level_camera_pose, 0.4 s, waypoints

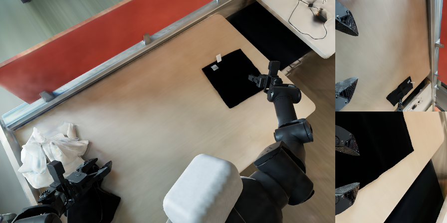R 550 1119 663, -2 70 72, 100 1 1, 56. L -271 895 113, 46 58 67, 87 -46 -19, 81. Camera 1130, 0 94 35, 100 0 0
R638780416498570572600501501056 L432724278546558567587454481081

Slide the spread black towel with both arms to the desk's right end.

R639780416500570572600500500056 L430723278546557568586453481083
